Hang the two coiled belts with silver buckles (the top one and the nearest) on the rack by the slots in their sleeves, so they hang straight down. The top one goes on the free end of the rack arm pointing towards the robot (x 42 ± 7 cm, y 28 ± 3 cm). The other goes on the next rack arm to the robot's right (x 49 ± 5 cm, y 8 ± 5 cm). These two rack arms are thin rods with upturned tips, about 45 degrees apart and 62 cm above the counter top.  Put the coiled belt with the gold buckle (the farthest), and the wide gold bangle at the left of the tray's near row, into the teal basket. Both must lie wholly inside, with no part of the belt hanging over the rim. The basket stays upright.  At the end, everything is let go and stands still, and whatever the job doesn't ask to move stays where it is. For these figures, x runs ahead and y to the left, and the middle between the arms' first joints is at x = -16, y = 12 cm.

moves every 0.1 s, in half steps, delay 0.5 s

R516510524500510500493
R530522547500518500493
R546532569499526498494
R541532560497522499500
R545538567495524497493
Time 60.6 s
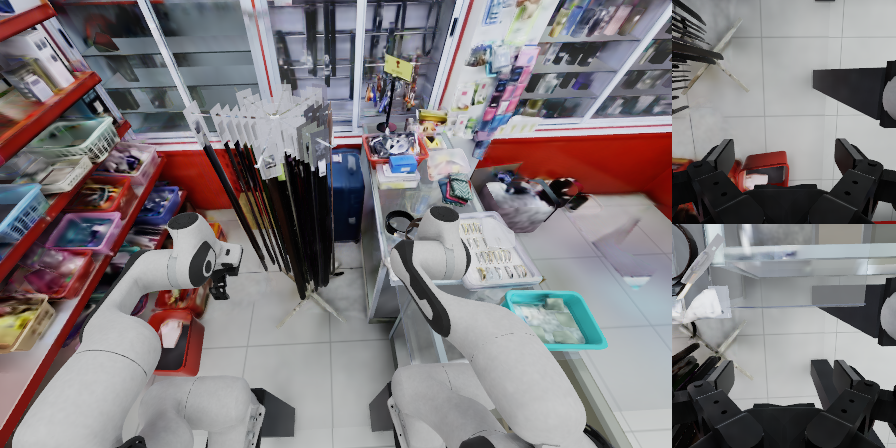C552 R563714353497600498501498400085e566627237 L409713348502600498504498400085e414627232

R549540572495526497493
R554542581495530497494
R545534565495522497500
R547536567495522497493
R549538572495524497493
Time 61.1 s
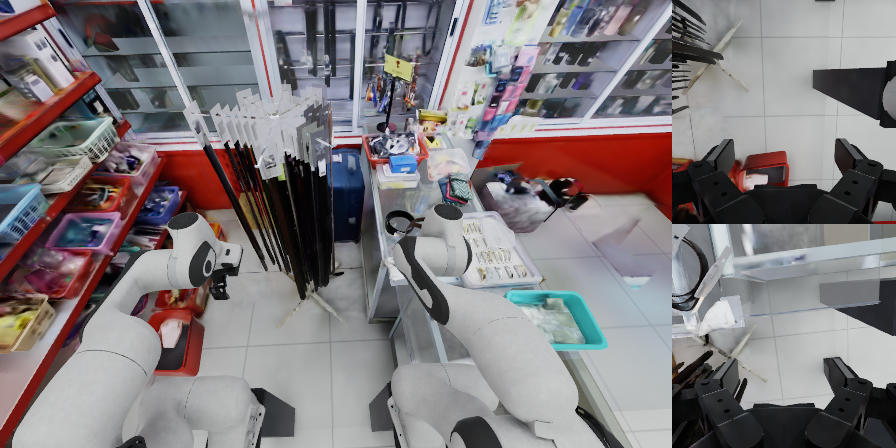C552 R567717361497600500490500400077e565625244 L409713348502600498504498400085e414627232

R555540579497528497494
R546534563497522497500
R549536566495524497493
R551538572497526497493
R556540580497530497494
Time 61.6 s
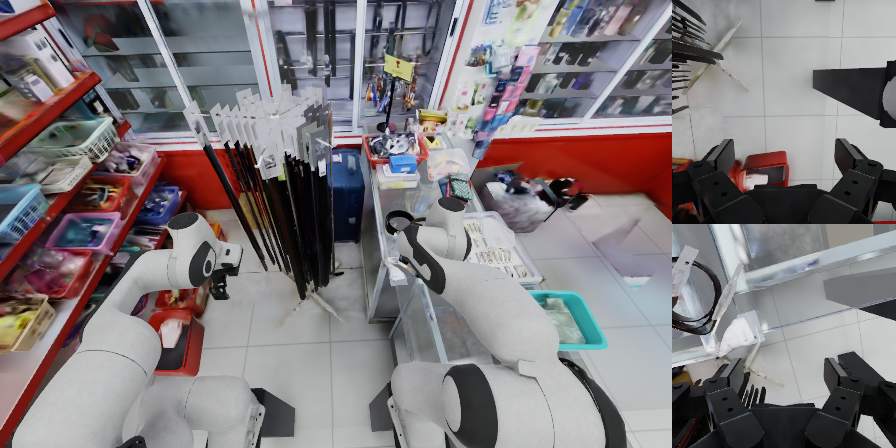C552 R574722372497600500475500403064e565621259 L409713348502600498504498400085e414627232

R545536565497522497500
R547538567497522497493
R549540572497524497493
R554542579497530497494
R544536563497522497500
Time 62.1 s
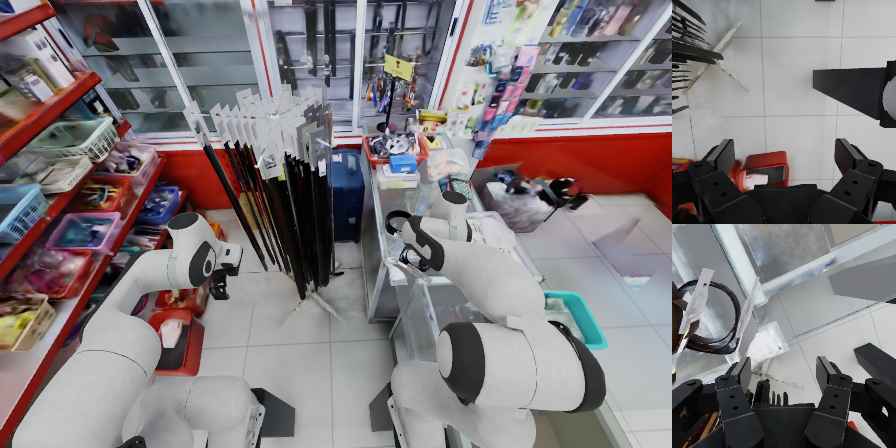C552 R582727383497600501460500408057e566620273 L409713348502600498504498400085e414627232

R548540568497524497493
R549542572497526497493
R553540577499528496494
R545536565499522498500
R541534560497520499493
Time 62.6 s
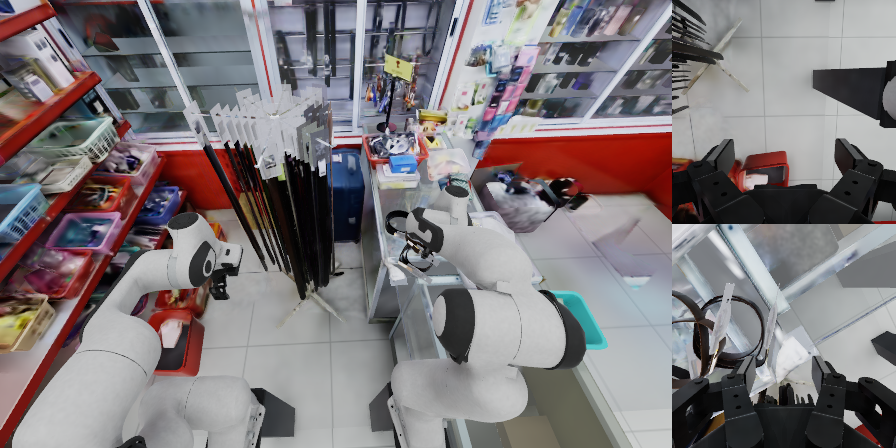C552 R588732394498600501448500414050e568621286 L409713348502600498504498400085e414627232

R536532551497518499493
R531528549497516499495
R526524542500514500500
R525522536500512500500
R520520529500512500500
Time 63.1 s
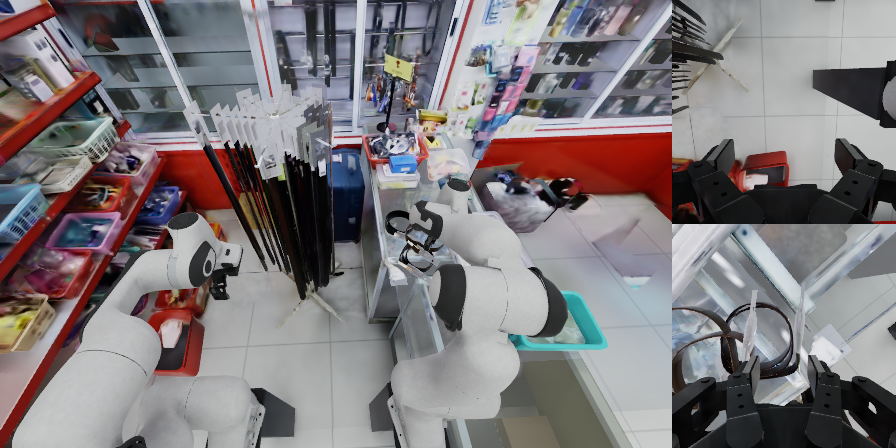C552 R596738405500600500436500423041e571624300 L409713348502600498504498400085e414627232

R517518526500512500500
R517518526500510500500
R515518527499510503500
R517518526499510503500
R513516521499508503500
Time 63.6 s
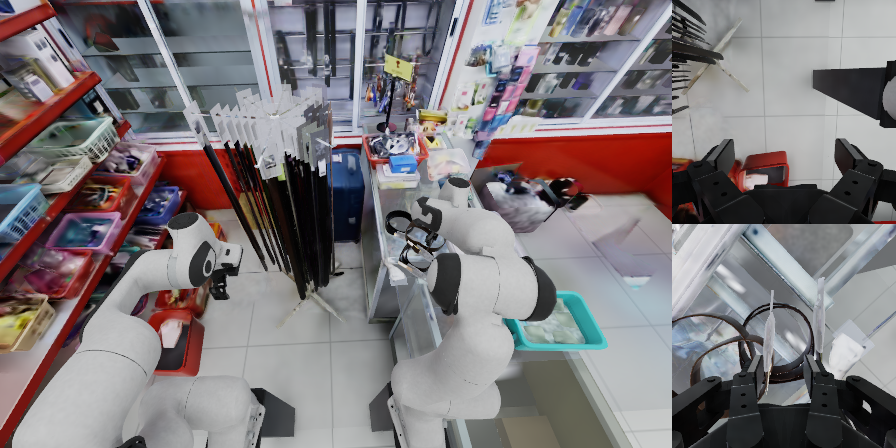C552 R601741411501600500430500428036e572627307 L409713348502600498504498400085e414627232

R509514514499506503500
R505512509
R502510506
R502510506
R502510506
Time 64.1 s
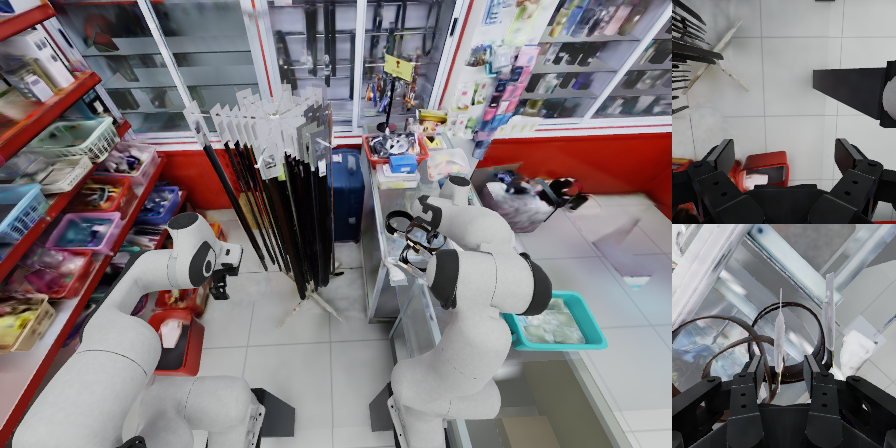C552 R603742415501600500427501431036e573629310 L409713348502600498504498400085e414627232

R504508505
R503506503
R503504501
hold
hold
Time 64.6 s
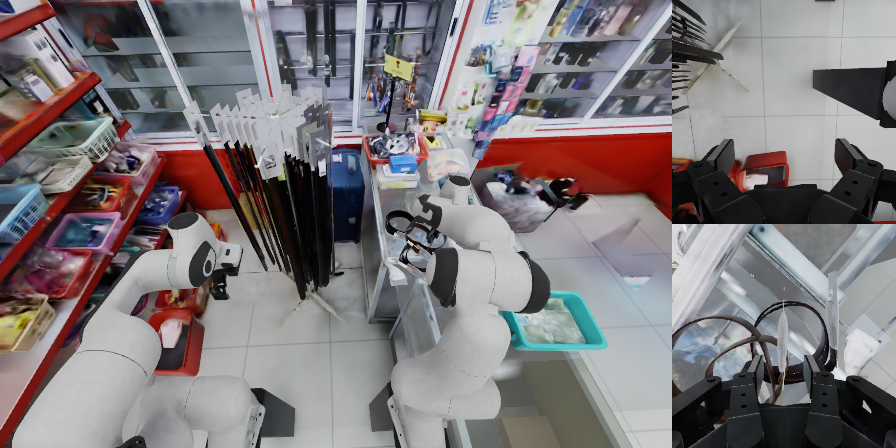C552 R603743415500600500427501432036e573629311 L409713348502600498504498400085e414627232

R497496499
R497496497
R497498497
hold
hold
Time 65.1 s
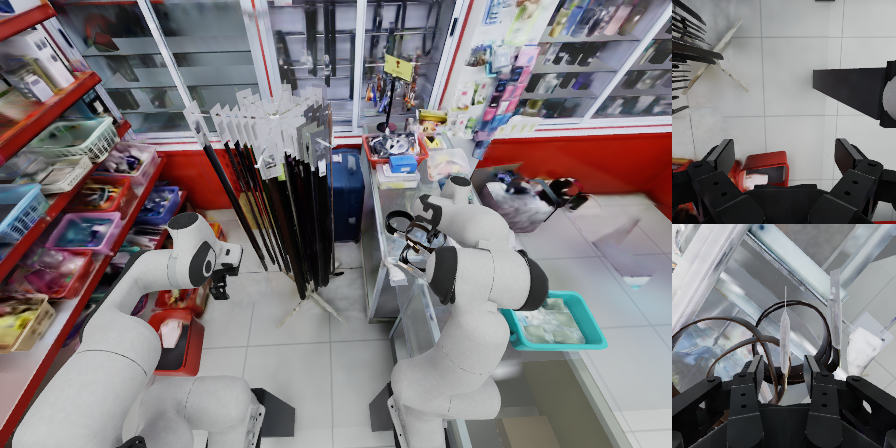C552 R604744416500600500426500433036e574630312 L409713348502600498504498400085e414627232

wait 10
R504528492
R508556487
R510556491502502499500
R516576492
R522588497502504499500
R523574501
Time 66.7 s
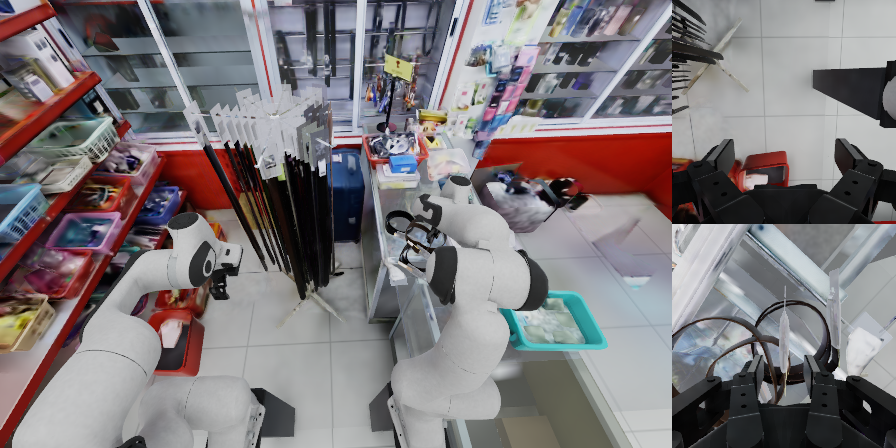C552 R603744416500600499426499433036e574630313 L409713348502600498504498400085e414627232

R523580505
R520578510
R516562511
R516560511
R515554512
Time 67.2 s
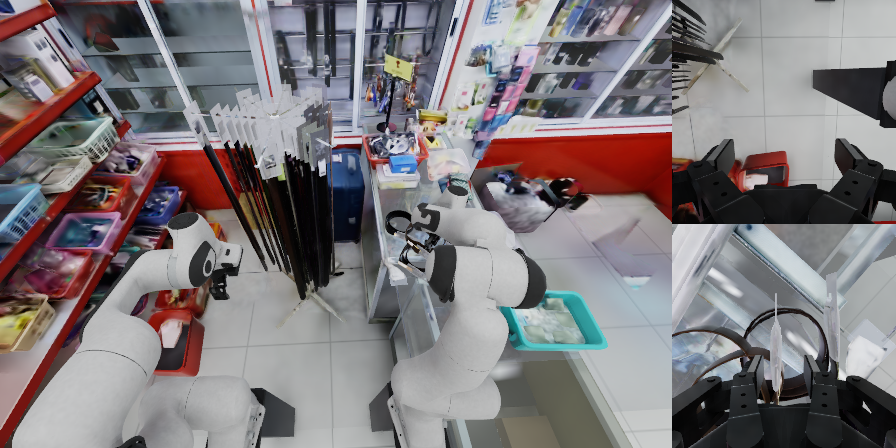C552 R603755412499600498425498434036e574632315 L409713348502600498504498400085e414627232

R515550512
R515544512
R513540513
R513536513
R511534513
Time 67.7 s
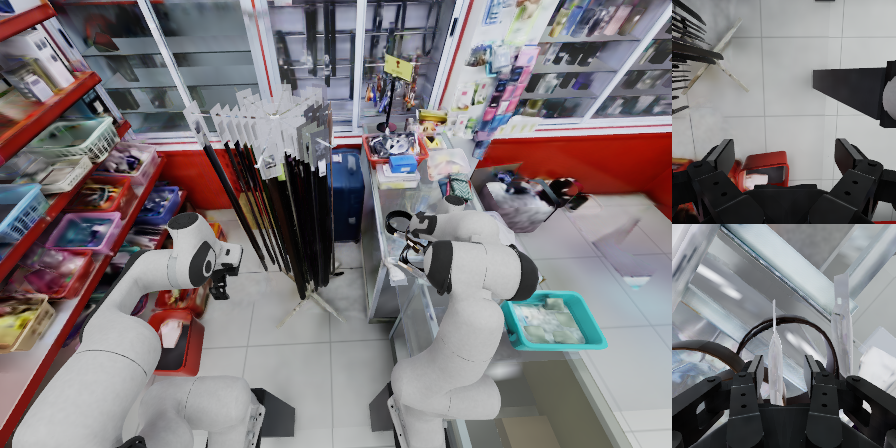C552 R604765411499600498424498435036e575635320 L409713348502600498504498400085e414627232

R511530513504496499500
R509530516504496499500
R506530519504496499500
R506526517504496499500
R506522517
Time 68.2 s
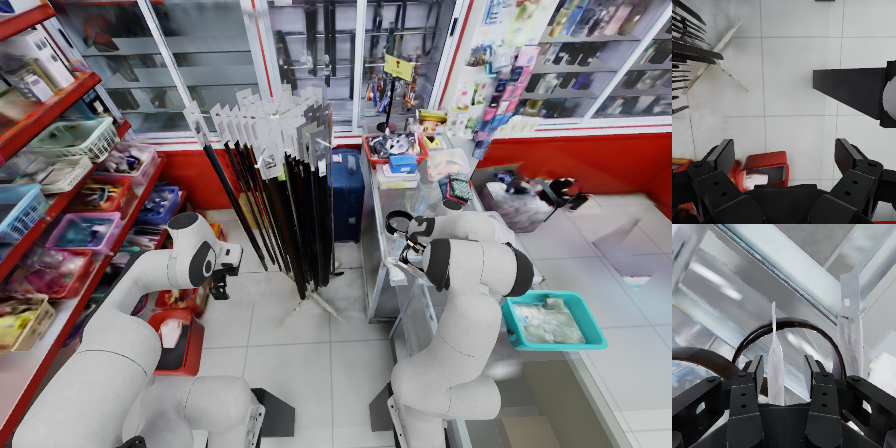C552 R604771411500600498424498435036e576638323 L409713348502600498504498400085e414627232

R506518517
R508514516
R508514518
R507512515
R506510513
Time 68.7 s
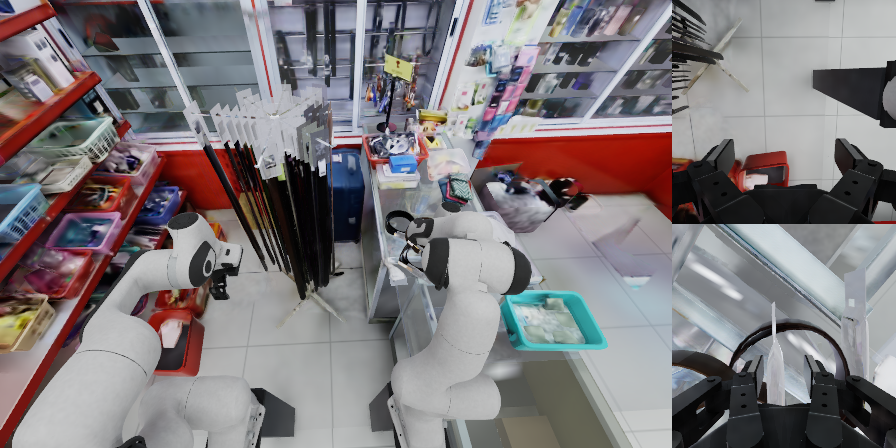C552 R604773411500600498424499435036e576639324 L409713348502600498504498400085e414627232

R505506509501498502464
R504502505501498502464
R503498503501500502467
R502496499500500500481
R499496498500500500492
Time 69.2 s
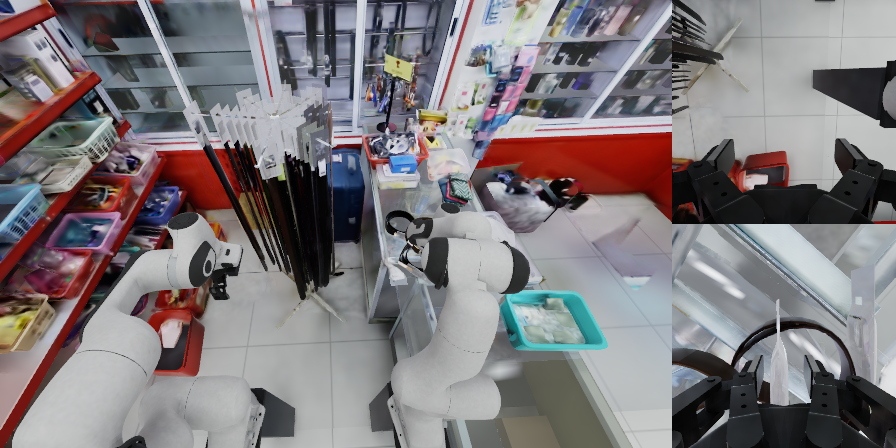C552 R605775413501600499424500434036e576640325 L409713348502600498504498400085e414627232

R499498496500500500491
R497498497500500500491
R499498496
R499498496
R499498496
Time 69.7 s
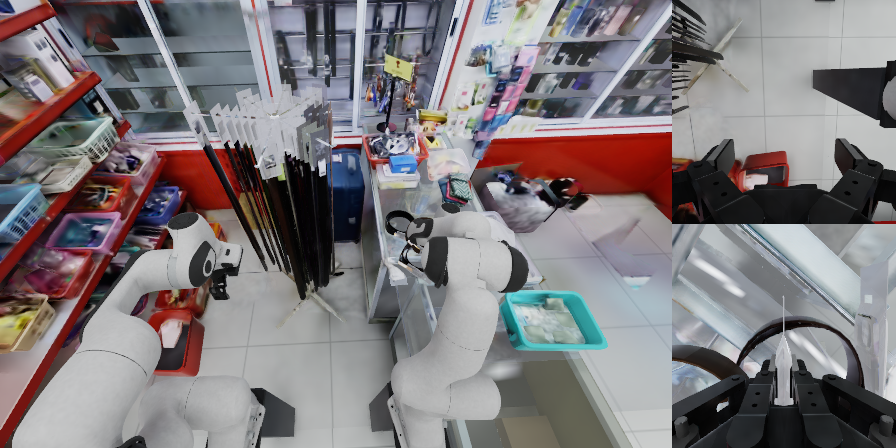C552 R605775414500600500425500434009e576641326 L409713348502600498504498400085e414627232

R499498496
R499498496
R499498496
R499498496
R499498496
R499498496
R499498496
R499496498
R499496498
R499496498
R499496498
R499496498
R499496498
R499496498
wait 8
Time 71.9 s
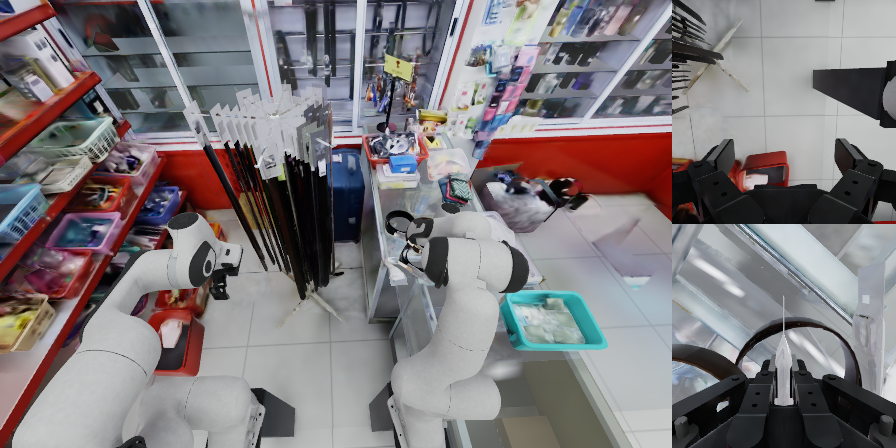C552 R605775414500600500425500434009e576640326 L409713348502600498504498400085e414627232

R502472499497500497491
R502442499492500494491
R501412497487498487491
R500390500484494482491
R499376503479486475491
R497372503474480471491
R497372503470476466491
